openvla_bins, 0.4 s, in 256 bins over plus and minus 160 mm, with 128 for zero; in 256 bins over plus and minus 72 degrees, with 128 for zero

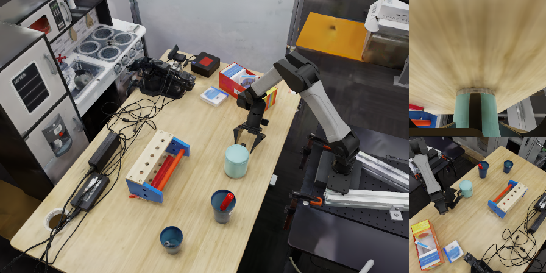R 152 47 1402, -27 94 21, 90 32 -29, 65. Camera 1178, -1 -64 -77

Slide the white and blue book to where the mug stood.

128 127 128 128 128 128 229
